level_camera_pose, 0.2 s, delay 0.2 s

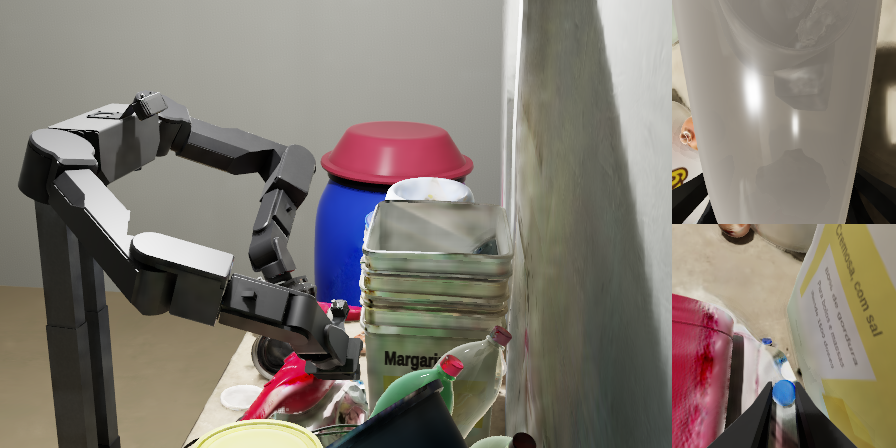R 30 798 1525, 40 72 57, 90 -21 -37, 18. L -85 832 1826, 39 83 -40, -85 49 19, 79. Camera 882, 0 31 95, 100 0 0
R507700631540572557590479463018 L479708706539583460415549519079

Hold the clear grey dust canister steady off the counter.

R497682622542570558590477463012 L479708707539583460415549519038
